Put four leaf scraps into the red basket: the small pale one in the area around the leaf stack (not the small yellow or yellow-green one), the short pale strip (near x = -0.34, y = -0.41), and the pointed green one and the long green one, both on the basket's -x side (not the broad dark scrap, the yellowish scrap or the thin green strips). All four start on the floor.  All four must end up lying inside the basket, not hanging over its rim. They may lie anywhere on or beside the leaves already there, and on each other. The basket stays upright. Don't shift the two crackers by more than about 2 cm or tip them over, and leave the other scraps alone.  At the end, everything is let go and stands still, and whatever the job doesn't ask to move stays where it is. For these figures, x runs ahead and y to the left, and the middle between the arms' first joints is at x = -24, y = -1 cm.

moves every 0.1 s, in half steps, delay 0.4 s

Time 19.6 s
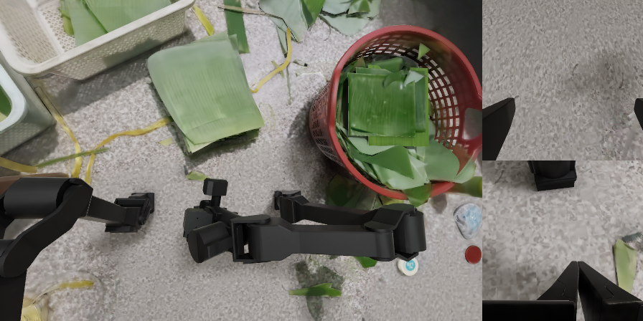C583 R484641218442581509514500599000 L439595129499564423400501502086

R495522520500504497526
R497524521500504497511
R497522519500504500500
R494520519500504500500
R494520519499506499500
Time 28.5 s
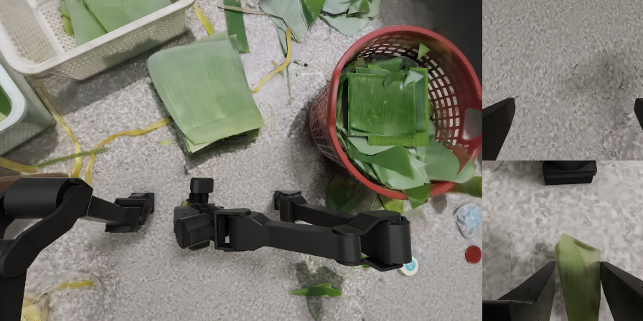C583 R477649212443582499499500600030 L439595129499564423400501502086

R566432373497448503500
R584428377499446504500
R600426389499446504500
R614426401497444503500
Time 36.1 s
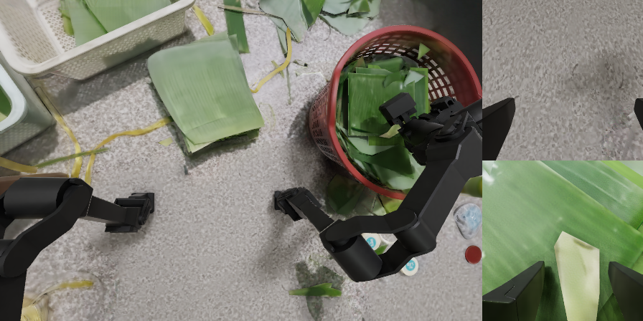C583 R627623277542584535563500422044 L439595129499564423400501502086

R499488501
R500476500
R500476500
R500478500500500500525
R500476500500500500525
R501482501500500500513
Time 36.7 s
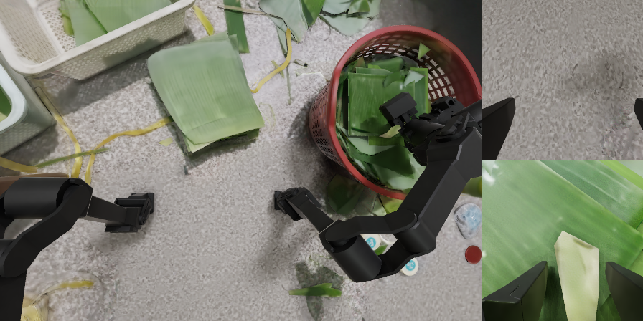C583 R627621277542584535563500422042 L439595129499564423400501502086

R501494501
hold
hold
hold
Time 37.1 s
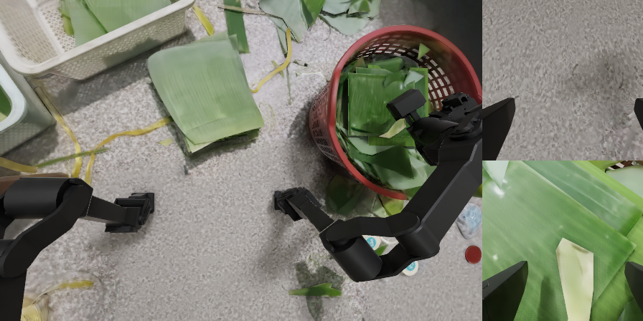C583 R627617277543584535563500422069 L439595129499564423400501502086

hold
R504496487499502499500
R513482450497508497500
R522466404493516496500
R519452366487520496500
R506444344484524497500
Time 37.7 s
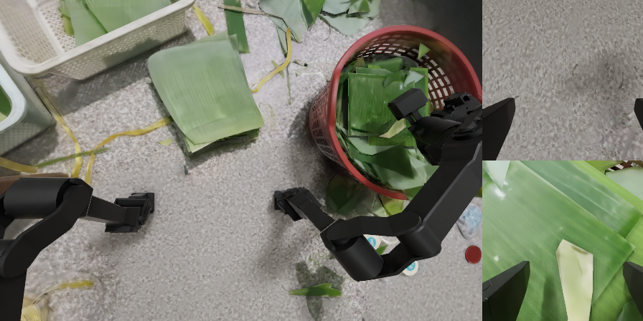C583 R627617277542584534563500422067 L439595129499564423400501502086

R485444338486528498500
R465448347487528499500
R454456372486524501500
R454468407489518501500
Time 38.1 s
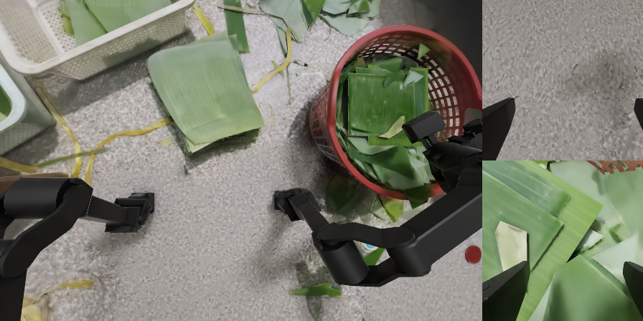C583 R630609256548585524553494416067 L439595129499564423400501502086

R467480444494510500500
R486492477
R498498496
hold
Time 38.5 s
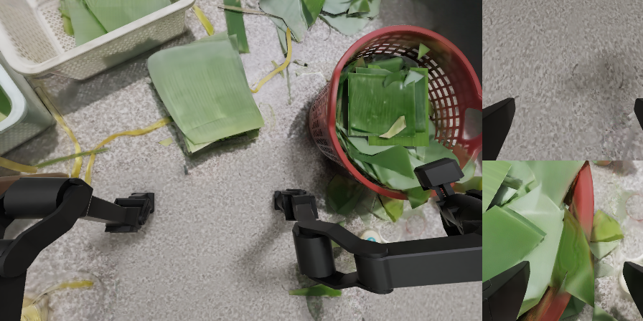C583 R623599226551586506537485408067 L439595129499564423400501502086

hold
hold
R504502496499502501500
R513512479496504504500
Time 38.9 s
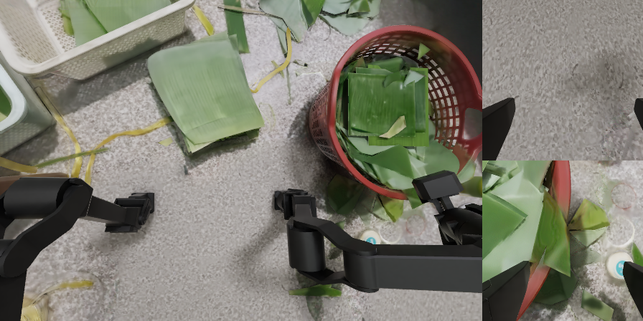C583 R621598223551586505535484408067 L439595129499564423400501502086

R528526458492508509500
R538540432491514513500
R543552407491518519500
R539566382491520522500
R528576364494522524500
R511588348497522527500
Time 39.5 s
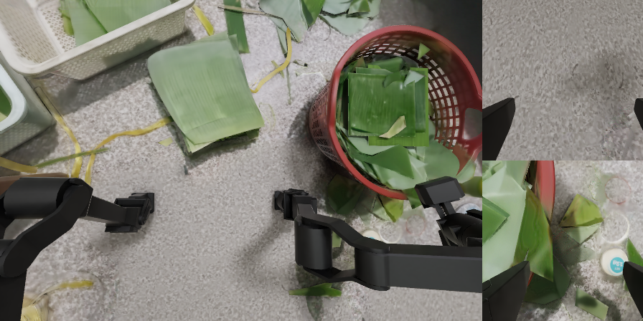C583 R624601218547588500532483407067 L439595129499564423400501502086

R490598338499522528500
R466604335504522528500
R442608340508522526500
R420608353511522523500
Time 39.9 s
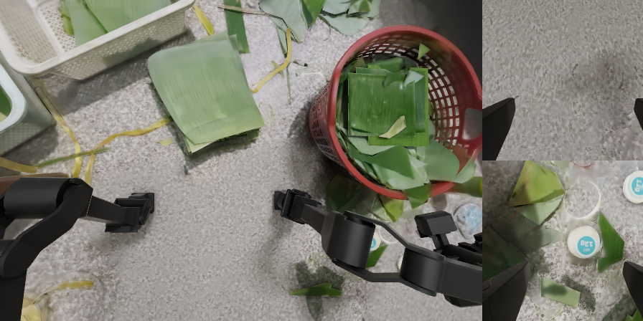C583 R631615193532594490521483404067 L439595129499564423400501502086

R407604370512520519500
R402598393514518518500
R404586416515516513500
R415570439513512509500
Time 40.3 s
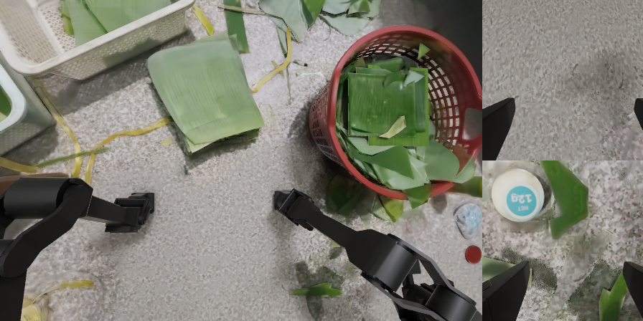C583 R621638157511599491506490401067 L439595129499564423400501502086

R434550459509510505500
R461530478506506503500
R485512492
R497504497
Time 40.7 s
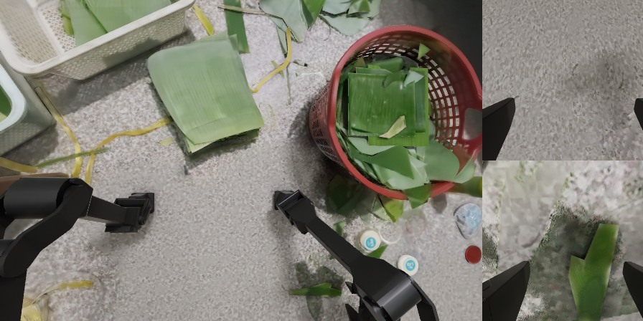C583 R602656139500600501495501400067 L439595129499564423400501502086

hold
hold
hold
R501512501
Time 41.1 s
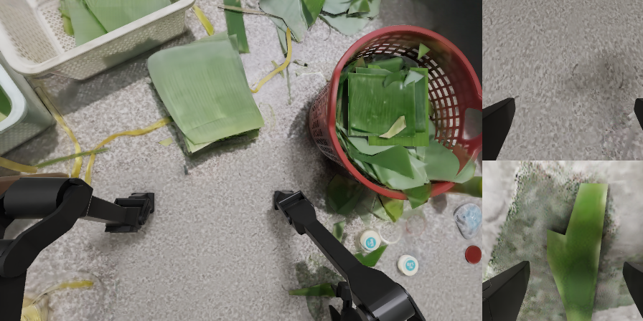C583 R597660137499600503492503400067 L439595129499564423400501502086

R503524500499502501500
R503530500
R500526500
R501522501500502500500
R499518501
R500512500
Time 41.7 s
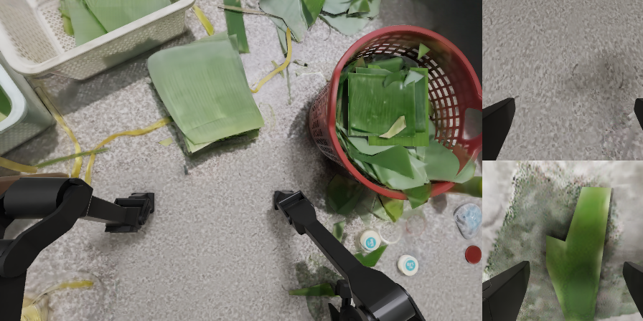C583 R598663137499600503492503400067 L439595129499564423400501502086

R500508500
R499508501
R499506501500500500495
R499504501503500500495
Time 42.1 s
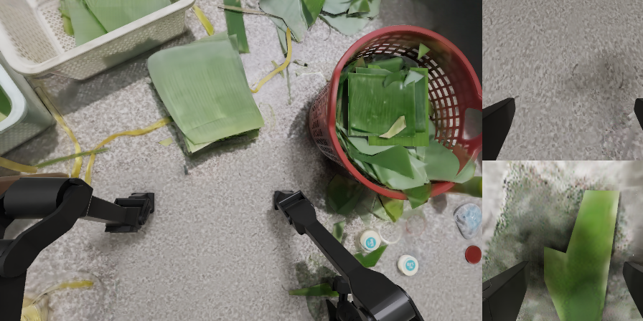C583 R598667137499600503491503400067 L439595129499564423400501502086

R499504501503500500494
R499502501501500501494
R499502504500500500495
R499504504501500501494
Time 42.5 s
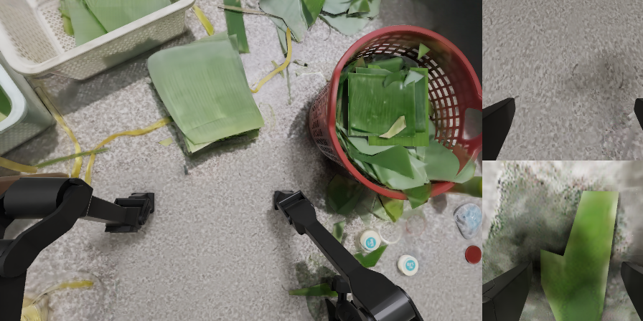C583 R598668136500600501491501400060 L439595129499564423400501502086

R499502501501500501494
R500500500500500500494
R500502503500500500494
R500502503500500500495
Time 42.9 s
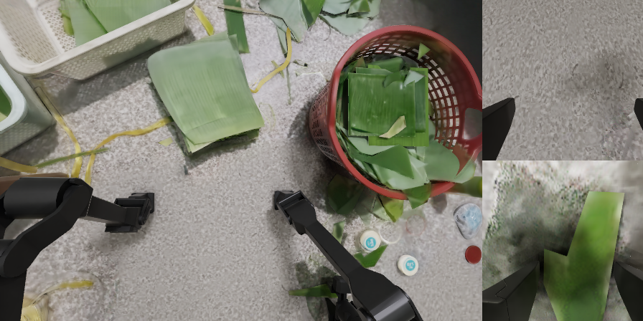C583 R598668136500600501491501400051 L439595129499564423400501502086

R500500503500500500494
R499502501500500500495
R501500501500500500495
R500488500501500501507
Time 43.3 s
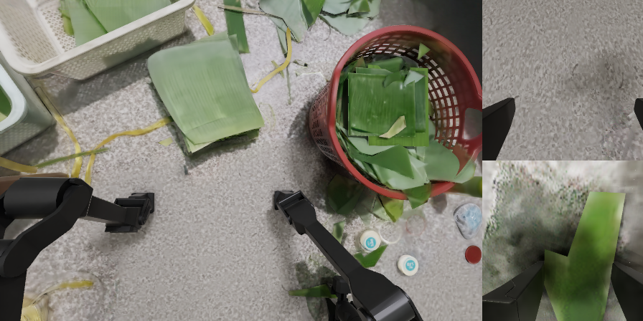C583 R598668136500600501491501400045 L439595129499564423400501502086

R499478501
R499470499
R501464496
R503464494
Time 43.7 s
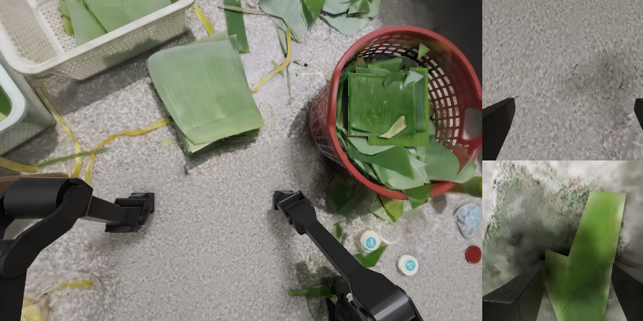C583 R597668136499600502491501400044 L439595129499564423400501502086

R501472496
R501484496
R501492496
R501494496
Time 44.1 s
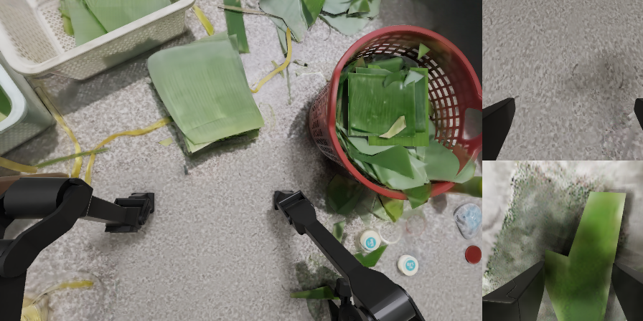C583 R597662137498600504491504400044 L439595129499564423400501502086

R503494494
R501498496
hold
hold
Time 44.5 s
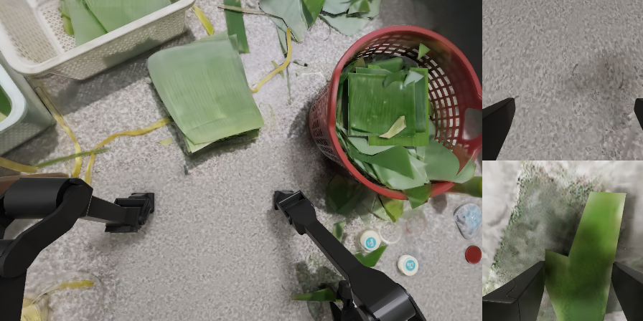C583 R597660137498600504491504400044 L439595129499564423400501502086

hold
R507494504499496499500
R525478514497482497500
R548460533494464497500
R571440556491446495500
R583422578488430495500
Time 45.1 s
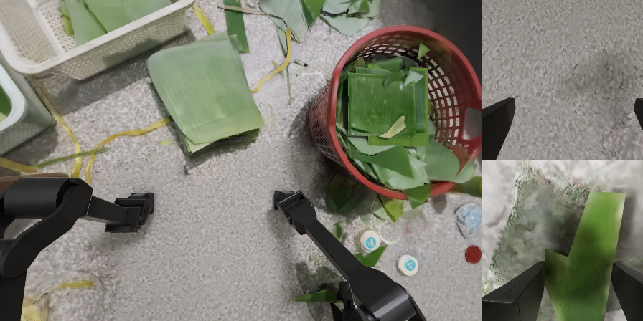C583 R598660137499600503491503400044 L439595129499564423400501502086

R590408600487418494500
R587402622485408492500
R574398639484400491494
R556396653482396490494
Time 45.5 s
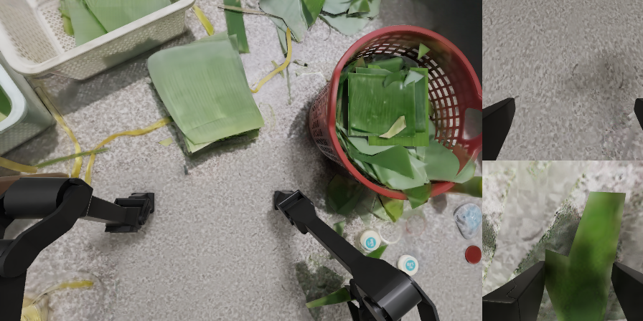C583 R608651144502600498519498402044 L439595129499564423400501502086

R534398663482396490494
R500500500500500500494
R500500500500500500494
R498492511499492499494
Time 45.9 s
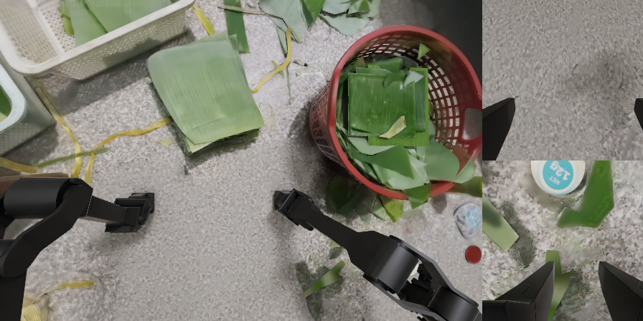C583 R625630169512599492574486435030 L439595129499564423400501502086

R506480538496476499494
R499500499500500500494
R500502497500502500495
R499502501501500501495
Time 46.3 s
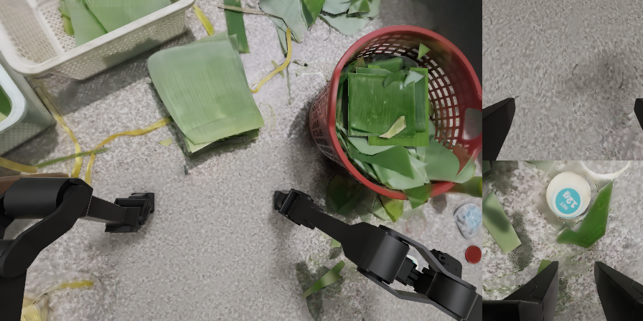C583 R627624179516598491586482453020 L439595129499564423400501502086

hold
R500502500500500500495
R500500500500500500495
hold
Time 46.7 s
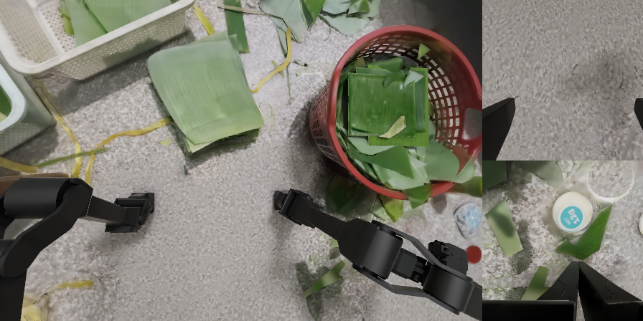C583 R627622182518598492589481458007 L439595129499564423400501502086

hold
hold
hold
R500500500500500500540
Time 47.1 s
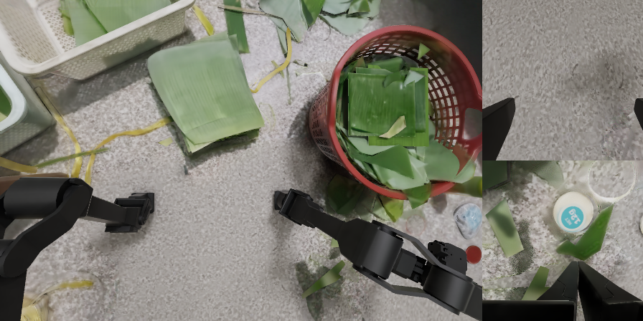C583 R627622182517598492589481458000 L439595129499564423400501502086

R501498499500500500540
R500500500500500500540
R500500500500500500532
R500502500500500500518
R500500500500500500505
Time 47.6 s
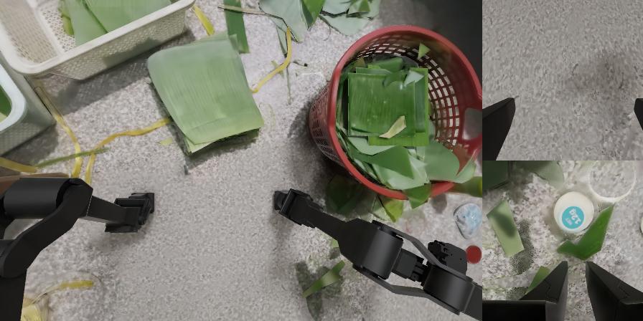C583 R627622182517598492589481458024 L439595129499564423400501502086

hold
hold
hold
hold
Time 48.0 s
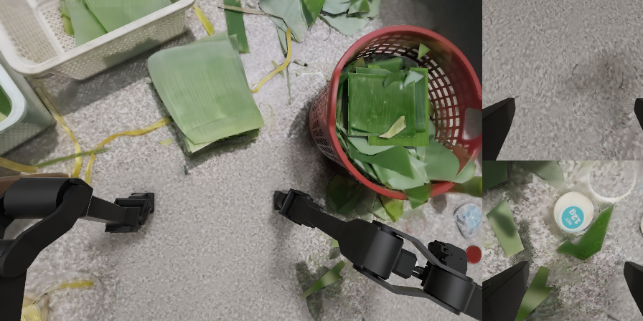C583 R627622182517598492589481458068 L439595129499564423400501502086

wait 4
R498516482500506503500
R485556436503522508500
R460608383509542517500
R426646358517556520500
R398654365518558519500
R393634398516550515500
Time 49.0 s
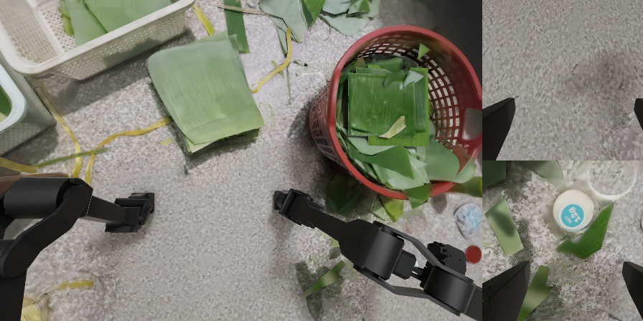C583 R627625179516598492588482455067 L439595129499564423400501502086

R423590442510534509500
R466538478504514504500
R493508496
hold
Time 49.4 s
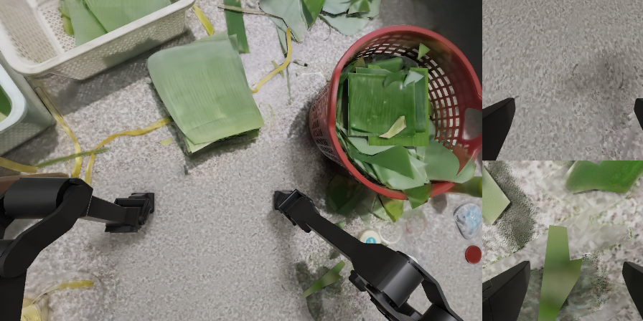C583 R608655151501600500564500423067 L439595129499564423400501502086

hold
hold
R500512500
R500524503
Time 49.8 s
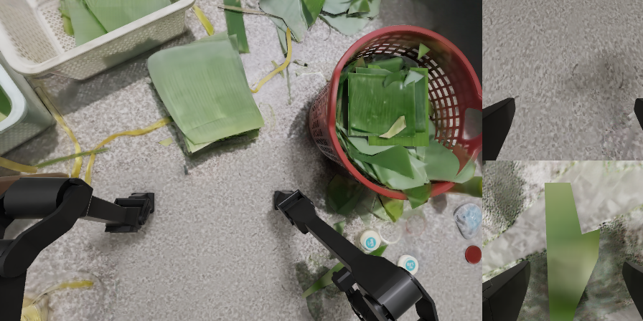C583 R604660148499600502559502419067 L439595129499564423400501502086

R500530503501502501500
R500528503
R500522503
R499516501
R500512500
R497512500
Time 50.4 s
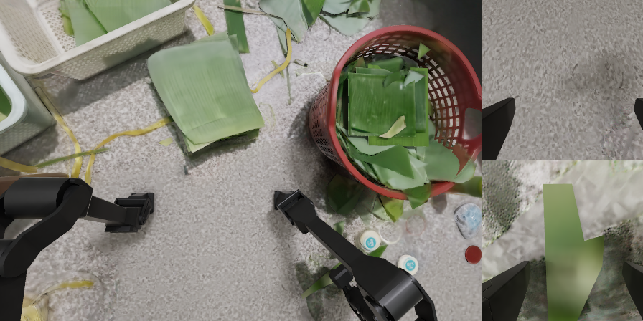C583 R604664149499600502559503419067 L439595129499564423400501502086

R499512501
R500506500500502500495
R500502500500502500495
R499502501500500500494
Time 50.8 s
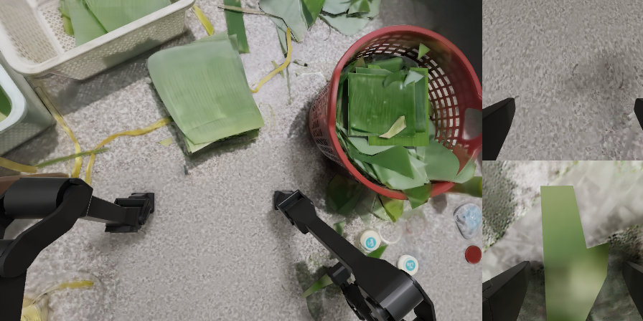C583 R605667149499600503558503419067 L439595129499564423400501502086

R499502501500500500494
R497504503501500501494
R499502501501500501494
R500502500500500500495
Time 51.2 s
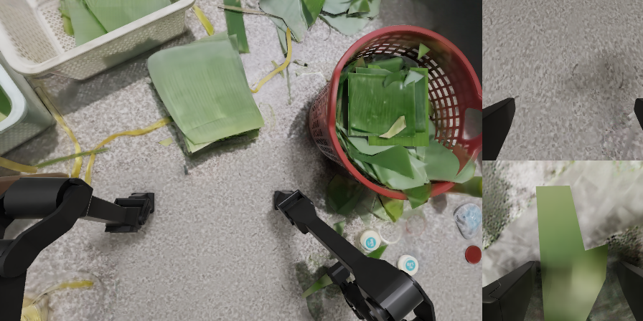C583 R605668149499600502558502418060 L439595129499564423400501502086

R499502501500500500494
R499502501500500500494
R499502501501500501495
R499500501500500500494
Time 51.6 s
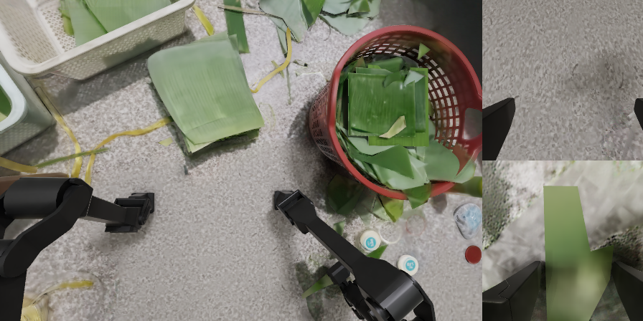C583 R605668149499600502558502418048 L439595129499564423400501502086

R500500500500500500495
R500502500501500499495
R501488499500500500507
R500476500
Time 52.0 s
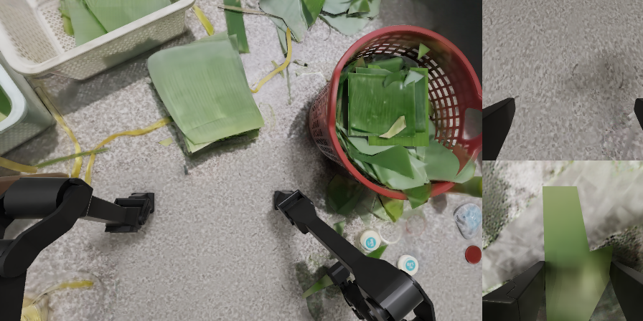C583 R605668149499600501558502418044 L439595129499564423400501502086

R500468500
R503464497
R504464496
R503472497
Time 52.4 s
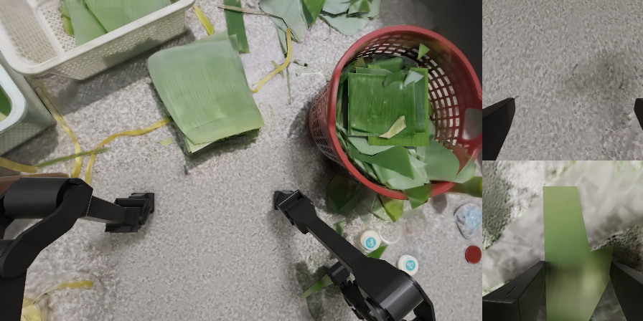C583 R604667150498600504558504418044 L439595129499564423400501502086

R501484496
R501494496
R501496499
R501496499
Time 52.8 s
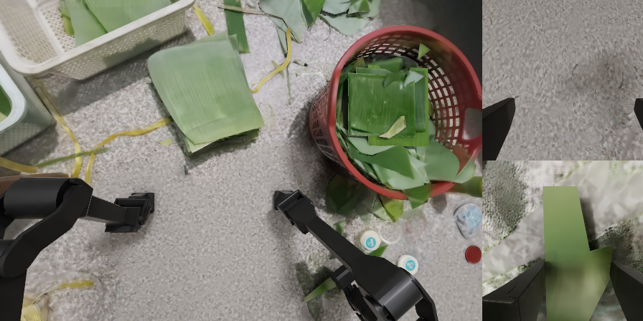C583 R604661149498600504558504418044 L439595129499564423400501502086

R503496497
R503496497
R501496499
hold
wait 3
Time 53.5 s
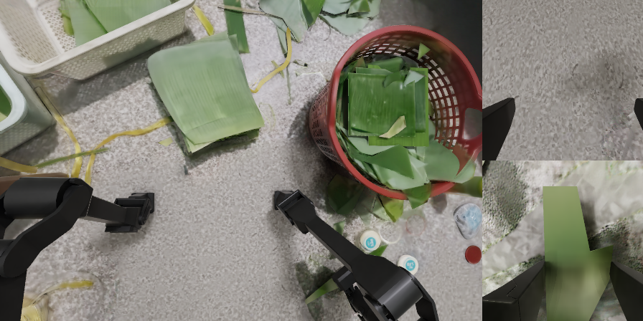C583 R605660149499600503558503418044 L439595129499564423400501502086

R507492504499496499500
R522472520497484497500
R545444543493470493500
R562418569490456491500
R569398594487444488500
R561384617485436487500
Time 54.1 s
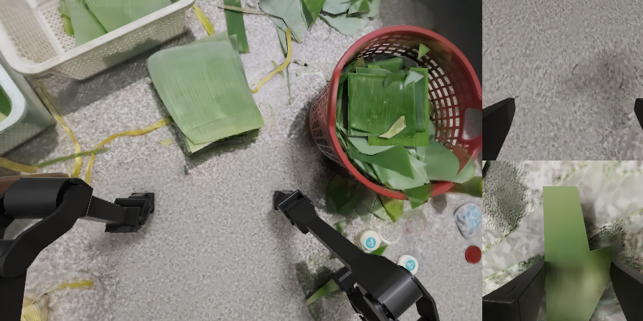C583 R606659150499600502559502420044 L439595129499564423400501502086

R545378638484428485500
R523378647484426482500
R496386650485426481500
R473396643486428479500
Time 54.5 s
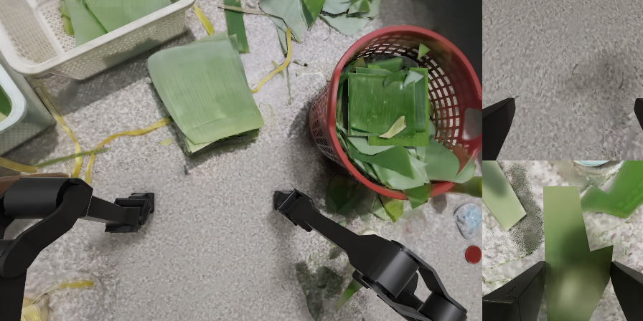C583 R617641165507600495582492443044 L439595129499564423400501502086

R456410630488432481500
R445426606489440482500
R443442581492450485500
R450460555494462489500
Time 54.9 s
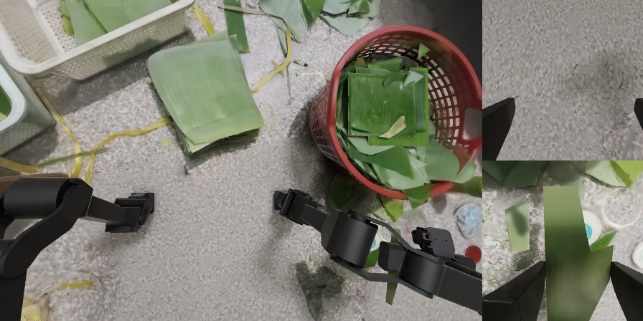C583 R621617194523597492597476492044 L439595129499564423400501502086

R469478531495478493500
R488492511500492497500
hold
hold
